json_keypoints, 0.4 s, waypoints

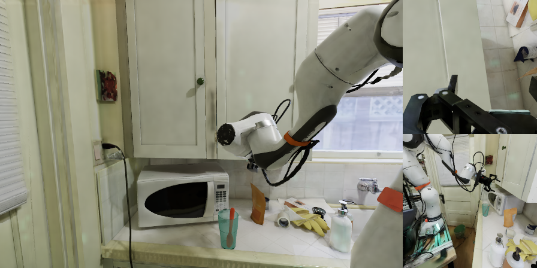R 512 -229 377, 39 -84 -37, -16 33 -93, 88. Camera -83 414 569, 86 -50 -10, -50 -86 -2
{"arm": {"points": [465.7, -127.7, 421.6, 520.8, -247.1, 427.4, 503.1, -211.1, 326.9]}}

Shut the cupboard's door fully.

{"arm": {"points": [465.6, -128.3, 421.3, 520.5, -247.8, 426.5, 502.7, -211.5, 326.4]}}
